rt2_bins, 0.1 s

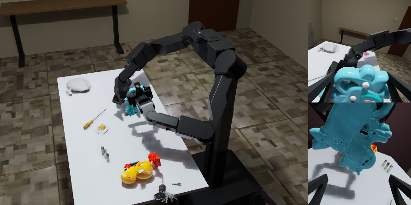R 463 -48 109, -2 100 2, 94 1 33, 99. L 439 24 237, 1 -100 -1, -97 -1 22, 82. Camera 857 1492 1202, -27 -78 -56, -94 33 0

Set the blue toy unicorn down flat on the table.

0 128 129 128 128 128 128 1 132 128 128 143 129 130 88
